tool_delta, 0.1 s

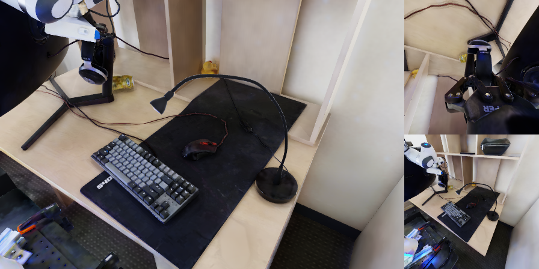R -391 344 912, -14 83 55, -98 -19 3, 43. Camera 609, 0 65 76, 100 0 0

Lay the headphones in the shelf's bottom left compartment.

R494501491500500500460
